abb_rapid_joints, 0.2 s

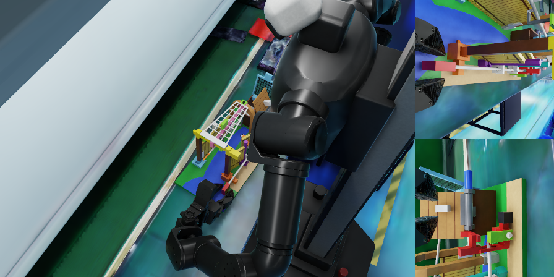R joints 20 -62 83 -133 163 22 87, 125 -185 150, 82 -10 -56, 12 99 1, 20. L joints 19 52 -23 -90 8 -29 -57, 167 148 41, -10 -88 -47, -99 12 0, 30. Camera -68 731 1265, 26 -50 -83, -89 -46 0
T_ROB_R: MoveAbsJ [20.0,-61.5,82.5,-133.1,163.2,21.6,87.4], vmax, fine, tool0;
T_ROB_R: g_MoveTo 20.4;
T_ROB_L: MoveAbsJ [19.4,51.8,-23.5,-90.1,8.3,-28.9,-57.3], vmax, fine, tool0;
T_ROB_L: g_MoveTo 30.2;

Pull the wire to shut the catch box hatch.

T_ROB_L: MoveAbsJ [19.6,51.8,-23.4,-90.5,7.8,-28.6,-56.7], vmax, fine, tool0;
T_ROB_L: g_MoveTo 13.5;
